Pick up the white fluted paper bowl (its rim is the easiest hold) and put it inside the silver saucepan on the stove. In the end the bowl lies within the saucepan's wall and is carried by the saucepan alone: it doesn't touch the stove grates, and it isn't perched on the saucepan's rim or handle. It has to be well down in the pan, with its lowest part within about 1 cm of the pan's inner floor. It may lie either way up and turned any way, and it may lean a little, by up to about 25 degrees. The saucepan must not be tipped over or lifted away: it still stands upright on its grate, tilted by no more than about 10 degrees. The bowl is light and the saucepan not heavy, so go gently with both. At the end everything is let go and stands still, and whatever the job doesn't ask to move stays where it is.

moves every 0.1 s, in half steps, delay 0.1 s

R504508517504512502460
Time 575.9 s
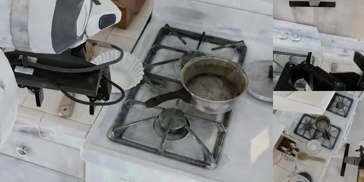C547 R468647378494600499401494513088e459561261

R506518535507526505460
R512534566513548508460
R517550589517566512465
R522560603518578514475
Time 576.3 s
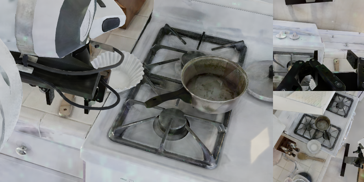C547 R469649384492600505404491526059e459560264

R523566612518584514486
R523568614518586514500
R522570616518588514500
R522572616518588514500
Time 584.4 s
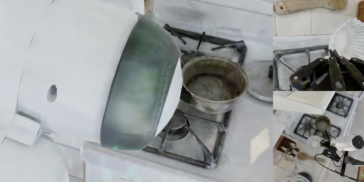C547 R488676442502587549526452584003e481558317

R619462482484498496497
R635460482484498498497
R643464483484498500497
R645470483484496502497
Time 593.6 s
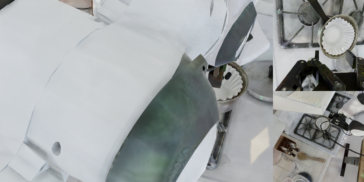C547 R541667424507595529522470593060e487558309

done
